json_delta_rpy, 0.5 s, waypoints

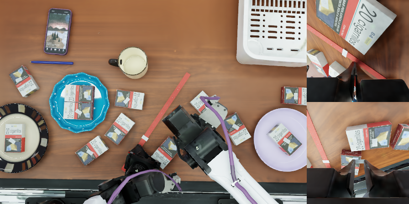R 219 -105 74, 13 -8 -99, -56 -83 -1, 19. L 189 42 19, 44 -29 -85, -83 23 -51, 0. Camera 278 -22 844, 8 2 -100, 0 -100 -2

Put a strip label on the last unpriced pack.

{"right": {"position": {"x": -26.8, "y": -70.0, "z": 8.5}, "rotation": {"roll": 4.6, "pitch": 1.0, "yaw": 2.1}, "grip": 0.08}, "left": {"position": {"x": 3.3, "y": -4.1, "z": 6.1}, "rotation": {"roll": -1.1, "pitch": -1.3, "yaw": 0.1}}}
